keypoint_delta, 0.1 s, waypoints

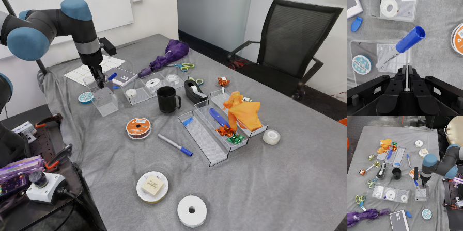R -319 431 675, -8 99 10, 58 13 -80, 3. Camera 604, -4 68 74, 100 6 0

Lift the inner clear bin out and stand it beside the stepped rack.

R547488492504500496499499503
